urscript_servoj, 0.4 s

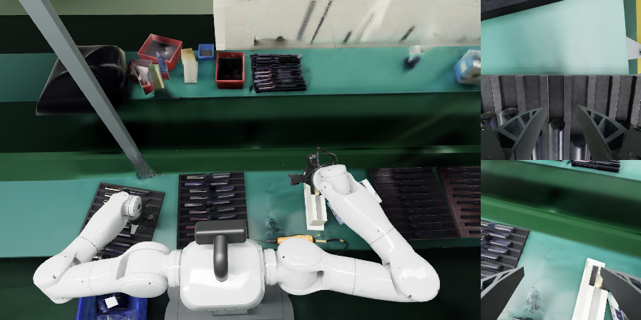R joints -37 18 40 -133 118 51 -21, 358 -305 351, 53 16 -83, 27 -96 -1, 89. L joints 106 -16 -76 -111 21 13 -67, 262 374 66, 0 0 -100, -98 18 0, 45. Camera -111 -30 1381, 46 -3 -89, -3 -100 2
servoj([-0.6448, 0.3174, 0.6993, -2.3266, 2.0681, 0.8881, -0.3696]) # right
rq_move(2) # right
servoj([1.8429, -0.2742, -1.3291, -1.9286, 0.3680, 0.2324, -1.1763]) # left
rq_move(127) # left

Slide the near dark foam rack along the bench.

servoj([1.8508, -0.3058, -1.3030, -1.9239, 0.3982, 0.2474, -1.1564]) # left
rq_move(175) # left
